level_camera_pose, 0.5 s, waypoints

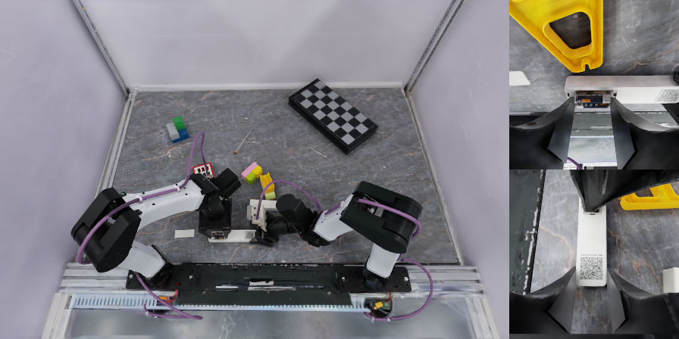R -34 933 290, -89 46 -1, -1 1 100, 36. L -137 918 294, 2 100 3, 100 -2 0, 43. Camera 953, -2 87 49, 100 3 0
R491733322411546499499501600036 L466730324502600503600498500043

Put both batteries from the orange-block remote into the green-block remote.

R492733322411546498499501600025 L466729325502600505600498500032
